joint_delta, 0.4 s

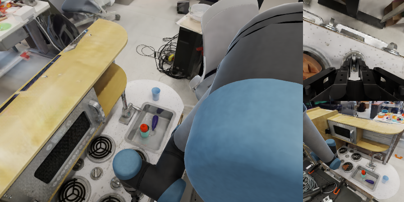R joints -183 -44 122 -165 -90 154, 482 109 36, -5 0 -100, -40 92 2, 14. Camera 367 231 803, 26 -55 -79, -90 -43 0

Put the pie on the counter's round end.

R488429509559499515529
